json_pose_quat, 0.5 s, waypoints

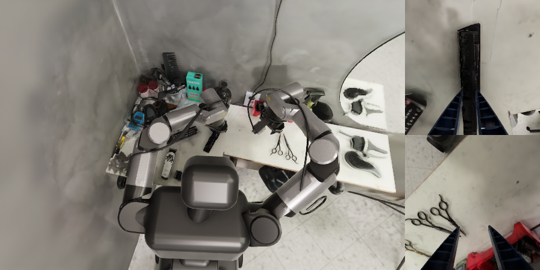R 436 -307 115, 3 -4 -100, 76 65 0, 46. L 449 -57 41, 12 -6 -99, -42 -91 0, 20. Camera -104 -21 1075, 46 2 -89, 5 -100 0
{"right": {"position": [0.436, -0.307, 0.115], "rotation": [0.023, 0.419, 0.908, -0.012], "gripper": 0.046}, "left": {"position": [0.449, -0.057, 0.041], "rotation": [0.015, 0.974, -0.216, 0.065], "gripper": 0.020}}

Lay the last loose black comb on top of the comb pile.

{"right": {"position": [0.437, -0.307, 0.115], "rotation": [0.023, 0.420, 0.907, -0.013], "gripper": 0.047}, "left": {"position": [0.447, -0.060, 0.032], "rotation": [0.015, 0.974, -0.216, 0.064], "gripper": 0.000}}
